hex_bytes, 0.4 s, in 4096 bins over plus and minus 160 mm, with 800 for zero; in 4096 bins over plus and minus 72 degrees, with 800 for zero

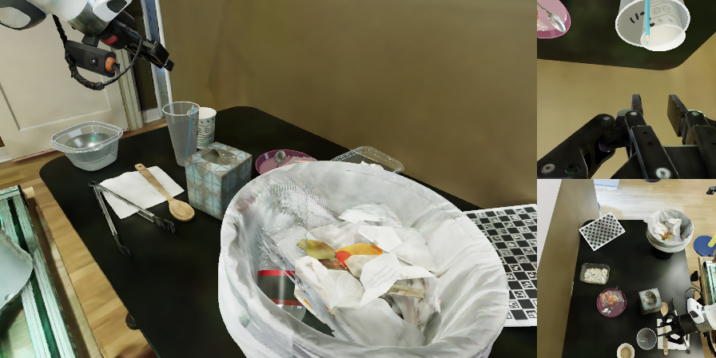R -238 199 763, 44 64 63, -82 0 57, 26. Camera 498, 3 56 83, 100 -5 0

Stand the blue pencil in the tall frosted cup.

7FF8047FE800800800B22
